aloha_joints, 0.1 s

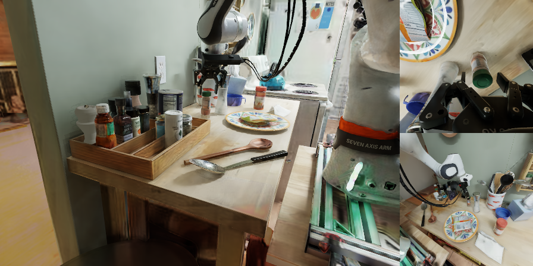R joints 11 13 -34 -129 3 151 22, 537 -235 114, 12 -15 -98, 73 68 -2, 66. Camera 109 649 293, 43 -83 -35, -88 -47 3
[0.199, 0.221, -0.587, -2.249, 0.052, 2.631, 0.385, 0.75]

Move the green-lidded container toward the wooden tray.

[0.171, 0.247, -0.562, -2.239, 0.107, 2.666, 0.330, 0.75]
